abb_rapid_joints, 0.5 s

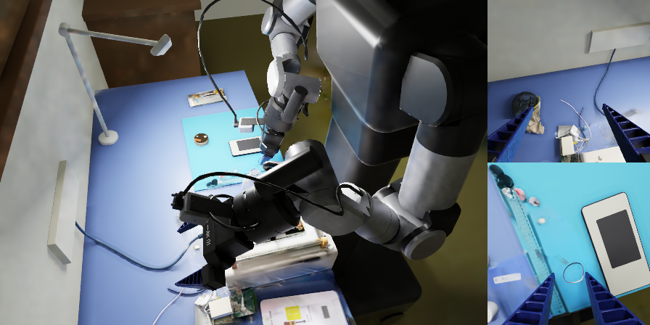R joints -18 -45 70 -131 -6 92 9, 168 -165 39, 29 -10 -95, -33 -95 0, 45. L joints -7 9 7 -138 13 82 93, 438 231 268, 81 -9 -58, -14 -99 -3, 103. Camera 395 538 846, -15 -64 -75, -97 23 0
T_ROB_R: MoveAbsJ [-17.9,-45.1,69.9,-131.1,-5.8,91.7,9.1], vmax, fine, tool0;
T_ROB_R: g_MoveTo 45.1;
T_ROB_L: MoveAbsJ [-7.1,9.2,7.4,-137.9,13.5,82.5,93.1], vmax, fine, tool0;
T_ROB_L: g_MoveTo 103.4;

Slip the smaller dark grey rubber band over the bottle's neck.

T_ROB_R: MoveAbsJ [-15.7,-44.2,69.3,-129.7,-4.1,91.5,12.9], vmax, fine, tool0;
T_ROB_R: g_MoveTo 45.8;
